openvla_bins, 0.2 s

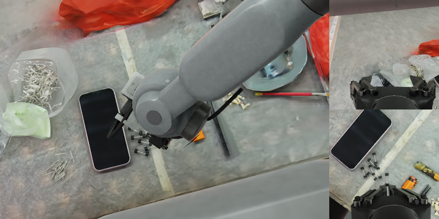R 8 45 1057, 0 19 98, 55 -82 16, 7. L -386 86 871, 0 -67 74, 100 -2 -2, 89. Camera 1092, 0 -19 -98

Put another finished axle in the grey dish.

128 129 129 128 128 128 0 128 128 128 128 128 128 255
